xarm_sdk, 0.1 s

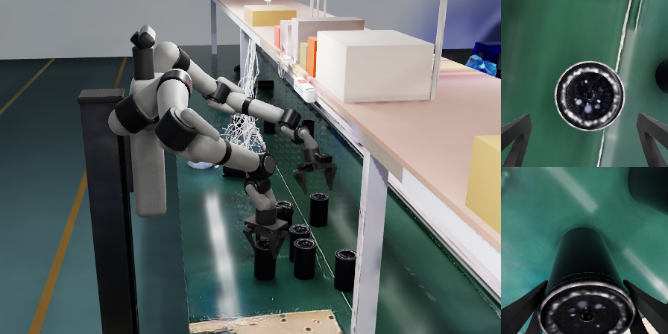R 303 -305 87, 0 0 -100, 71 -70 0, 63. L 532 49 116, 11 -45 -89, -98 -21 -1, 88. Camera 78 -1743 863, 12 93 -34, 99 -13 0
right.set_servo_cartesian([302.6, -305.2, 86.8, 179.9, 0.1, 45.5])
right.set_gripper_position(592)
left.set_servo_cartesian([532.4, 48.9, 116.1, -179.3, -27.4, -78.3])
left.set_gripper_position(834)

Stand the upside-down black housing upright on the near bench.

right.set_servo_cartesian([301.6, -303.6, 81.6, 180.2, -0.2, 45.6])
right.set_gripper_position(846)
left.set_servo_cartesian([531.3, 28.8, 87.9, -179.8, -28.2, -78.9])
left.set_gripper_position(850)
